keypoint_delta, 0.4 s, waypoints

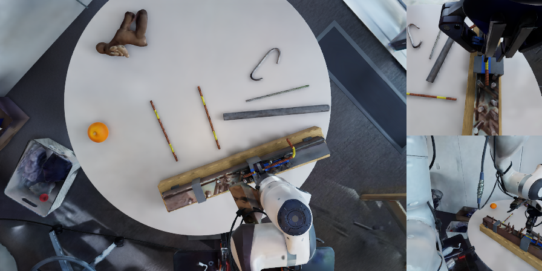R 169 905 -248, -1 100 -3, 41 -2 -91, 21. Camera 1100, -1 99 -13, 100 1 0

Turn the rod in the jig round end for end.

R502547501504499502499501510
